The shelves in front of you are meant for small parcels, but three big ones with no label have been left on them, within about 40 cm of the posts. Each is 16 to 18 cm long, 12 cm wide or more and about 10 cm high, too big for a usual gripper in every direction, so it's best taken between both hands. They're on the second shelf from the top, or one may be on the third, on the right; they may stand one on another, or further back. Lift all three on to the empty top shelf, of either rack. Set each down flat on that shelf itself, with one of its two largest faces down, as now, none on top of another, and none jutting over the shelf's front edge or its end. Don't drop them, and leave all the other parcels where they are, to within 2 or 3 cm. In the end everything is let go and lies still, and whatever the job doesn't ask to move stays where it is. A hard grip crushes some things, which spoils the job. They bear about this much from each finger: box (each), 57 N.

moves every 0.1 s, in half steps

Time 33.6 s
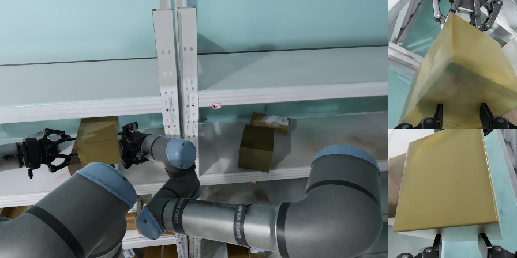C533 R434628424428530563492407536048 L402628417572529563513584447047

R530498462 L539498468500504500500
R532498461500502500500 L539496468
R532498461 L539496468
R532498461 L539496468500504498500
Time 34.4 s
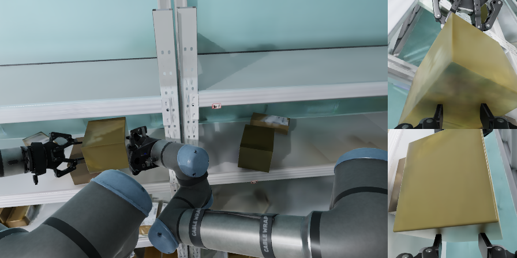C533 R443626416429530564492407536048 L410626410573529561512584447047

R530498462 L539498468
R532498462 L539498468
R532498462 L539498468500504500500
R532498461500502500500 L539498468
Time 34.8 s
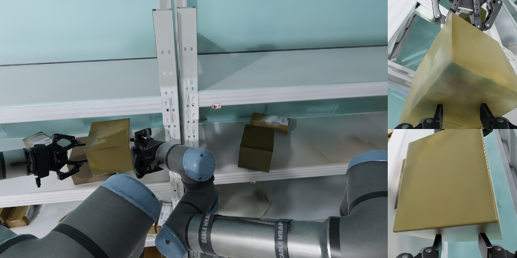C533 R447625412430531565493407536048 L415625406574530561511583446047

R532498461 L539498468
R532498461 L539498468500504498500
R532498462 L539498468
R532498462 L539498468
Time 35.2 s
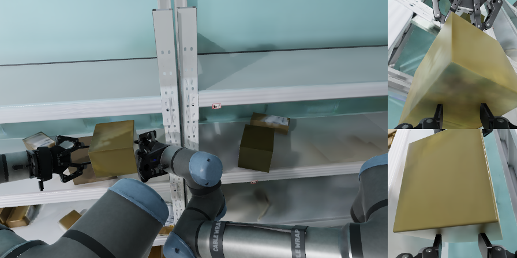C533 R451625408431531566493407536048 L419625403575529560510584446047

R532498462500502500500 L539498468498504500500
R532500462 L539496468
R532500462 L539496468
R532498462 L541496468498504500500
